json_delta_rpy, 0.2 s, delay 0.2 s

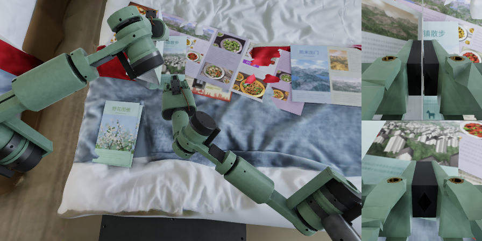R 654 14 19, 80 17 -57, 20 -98 0, 0. L 739 63 143, 53 1 -85, 2 -100 0, 2. Camera 302 -70 734, 27 7 -96, 7 -100 -6

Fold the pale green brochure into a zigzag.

{"left": {"position": {"x": 0.0, "y": -0.1, "z": -11.3}, "grip": 0.00}}
